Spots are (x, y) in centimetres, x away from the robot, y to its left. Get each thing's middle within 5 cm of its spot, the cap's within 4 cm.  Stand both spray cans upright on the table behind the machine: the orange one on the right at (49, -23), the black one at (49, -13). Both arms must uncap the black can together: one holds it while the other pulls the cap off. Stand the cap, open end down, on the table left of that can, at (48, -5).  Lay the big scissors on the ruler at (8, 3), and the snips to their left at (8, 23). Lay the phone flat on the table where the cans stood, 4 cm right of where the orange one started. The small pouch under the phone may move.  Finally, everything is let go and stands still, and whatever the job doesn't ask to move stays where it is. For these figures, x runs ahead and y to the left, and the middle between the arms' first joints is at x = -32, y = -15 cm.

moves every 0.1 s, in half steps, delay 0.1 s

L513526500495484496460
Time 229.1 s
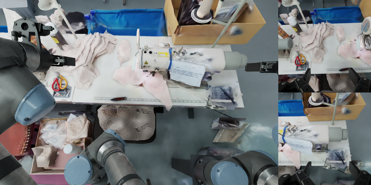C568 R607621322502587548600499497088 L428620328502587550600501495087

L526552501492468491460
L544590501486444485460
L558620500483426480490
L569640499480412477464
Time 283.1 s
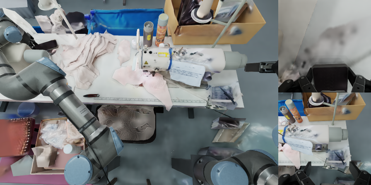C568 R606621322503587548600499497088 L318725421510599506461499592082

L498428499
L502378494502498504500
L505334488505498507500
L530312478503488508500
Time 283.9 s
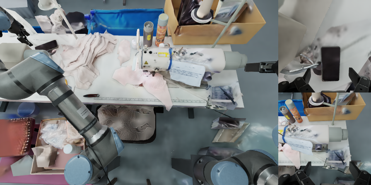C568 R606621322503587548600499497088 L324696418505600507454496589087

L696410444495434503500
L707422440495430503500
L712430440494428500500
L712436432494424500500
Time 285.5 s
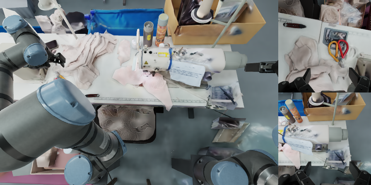C568 R606621322503587548600499497088 L382686357497600501402498482087

L428660452498480496500
L433650477500490494500
L440636490500494494500
L457596498
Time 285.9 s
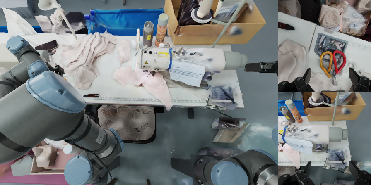C568 R606621322503587548600499497088 L374704350499600500404499472087

L473564498
L486536498
L493518499
L498510499
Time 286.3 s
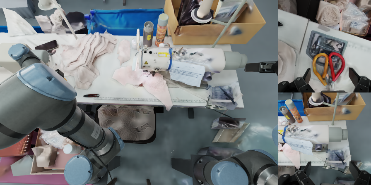C568 R606621322503587548600499497088 L370713350500600500404500471087

L498506499
hold
hold
hold
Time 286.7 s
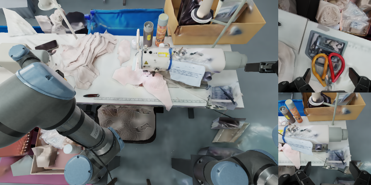C568 R606621322503587548600499497088 L370714350501600500404501471087

hold
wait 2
L502510501499500502460
L503522503499500502460
L502532504499500502460
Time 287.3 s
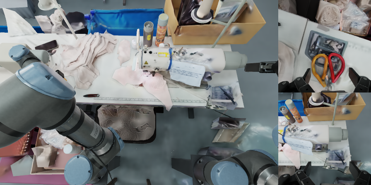C568 R606621322503587548600499497088 L370714350501600500404501471087

L502540504
L500542503500500500460
L500544503500500500476
L502542501500500500491
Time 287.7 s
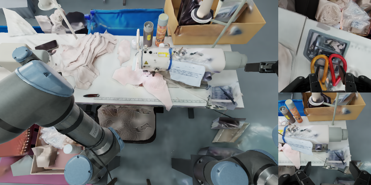C568 R606621322503587548600499497088 L370719350500600500404500471048

L502542501500500500493
L502532501500500500495
L502522501
L502512501
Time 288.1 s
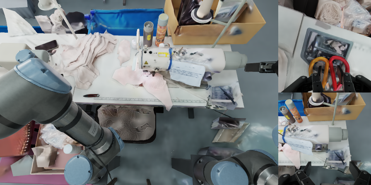C568 R606621322503587548600499497088 L370723350500600500404500471040

L502506501
hold
hold
hold
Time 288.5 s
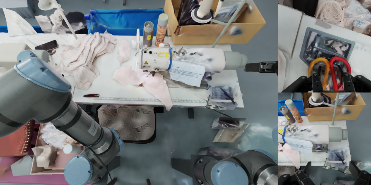C568 R606621322503587548600499497088 L370725350500600500404500471040

hold
hold
L498498499500500500460
L498498499500500500460
L498498499500500500460
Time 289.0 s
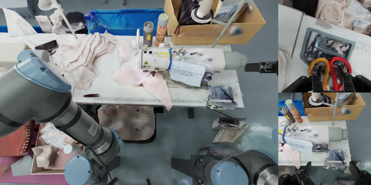C568 R606621322503587548600499497088 L370725350500600500404500471040

L498496499
L500498500500500500467
L497498500500500500473
L503480484500500500473
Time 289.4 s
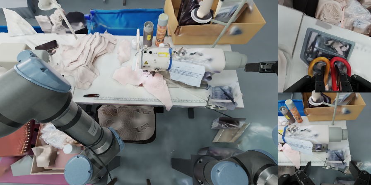C568 R606621322503587548600499497088 L370724350500600500404500471027

L510462467500500500473
L524446429
L540436392500502500490
L575428388500524500490
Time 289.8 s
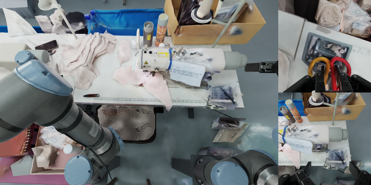C568 R606621322503587548600499497088 L371720346500600500404500471027

L607420394500546500490
L616434423500570500490
L617450450500588500490
L606468472500600500490
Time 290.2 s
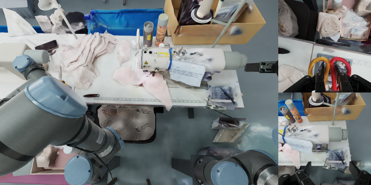C568 R606621322503587548600499497088 L381711334500600500401500486027

L595482487500608500490
L586490495498610499490
L582494499498612499490
L578496501498614499490
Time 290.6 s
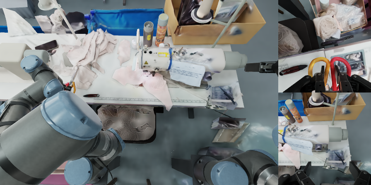C568 R606621322503587548600499497088 L393708332500600500404500529027

L578498501500614500490
L581500501500614500490
L584500501500614500490
L609504502500612500490
